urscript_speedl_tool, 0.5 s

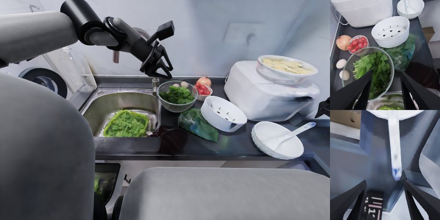R 589 312 244, 7 100 1, -23 1 97, 61. L 15 186 367, 76 65 1, -11 15 -98, 45. Base. Camera 436, 0 72 70, 100 0 0

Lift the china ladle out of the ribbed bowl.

speedl(in_tool([0.008, 0.026, 0.078, -0.05, -0.01, -0.09]), a=5) # right
rq_move(87) # right
speedl(in_tool([0.000, 0.001, 0.000, 0.00, 0.01, 0.00]), a=5) # left
rq_move(128) # left
set_base([0.000, 0.000, 0.000])
